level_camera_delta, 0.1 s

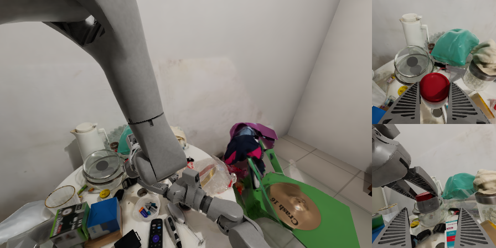R -148 491 441, -86 -4 51, 48 27 83, 119. L -222 455 461, -47 64 61, 80 0 60, 70. Base. Camera 642, 0 50 87, 100 1 0

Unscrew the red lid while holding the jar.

R457501512514491491499 L500500500500500500493 B500500500
